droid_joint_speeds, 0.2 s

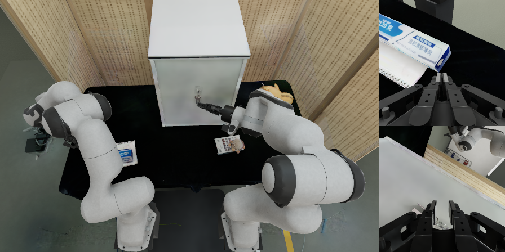R joints 13 -20 -14 -160 104 115 51, 432 -56 331, 43 90 -11, -41 31 86, 20. L joints 21 43 26 -99 -12 92 148, 330 575 71, -54 -46 -70, -65 76 0, 4. Camera -194 2 1182, 52 0 -86, 1 -100 1

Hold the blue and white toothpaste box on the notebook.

[-0.01, 0.00, 0.00, 0.02, -0.07, 0.00, 0.02, 0.77, 0.00, 0.00, 0.00, 0.00, 0.00, 0.00, 0.00, 0.96]
